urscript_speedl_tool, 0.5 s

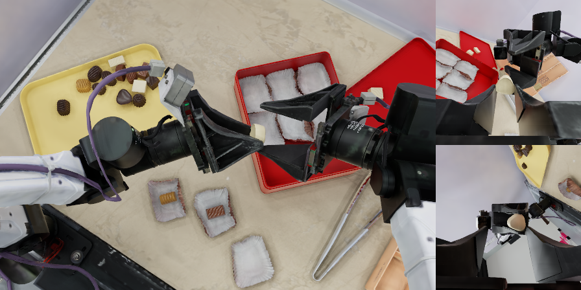R 74 529 172, -80 39 45, -1 75 -66, 67. L 48 548 166, 95 -10 30, 17 -65 -74, 31. Camera 751, 0 96 27, 100 0 0

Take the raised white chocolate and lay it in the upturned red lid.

speedl(in_tool([0.000, 0.001, 0.000, 0.00, 0.00, 0.01]), a=5) # right
rq_move(56) # right
speedl(in_tool([-0.002, 0.000, -0.001, 0.01, 0.00, 0.01]), a=5) # left
rq_move(181) # left
